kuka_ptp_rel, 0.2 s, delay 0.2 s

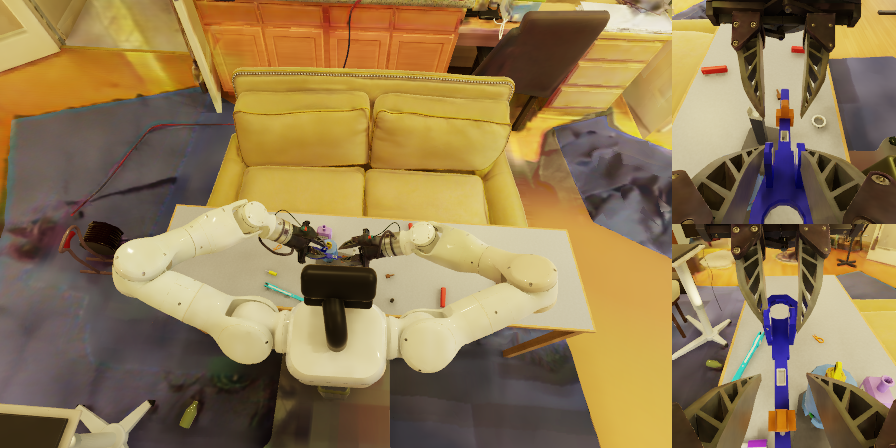R joints 30 -27 -55 -119 70 -6 32, 320 -4 421, 2 86 -50, 100 -2 -1, 34. L joints 127 27 -111 -120 -69 2 -42, 319 62 439, -1 -73 -68, -100 2 0, 26. Camera -164 -8 1500, 49 3 -87, 6 -100 0

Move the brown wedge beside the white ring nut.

R: PTP_REL {A1 4.81, A2 -2.68, A3 1.01, A4 -0.72, A5 1.27, A6 7.61, A7 1.87}
R: GRIP(36.1)
L: PTP_REL {A1 1.95, A2 -4.02, A3 1.53, A4 1.20, A5 0.88, A6 -5.45, A7 -0.59}
L: GRIP(0.0)
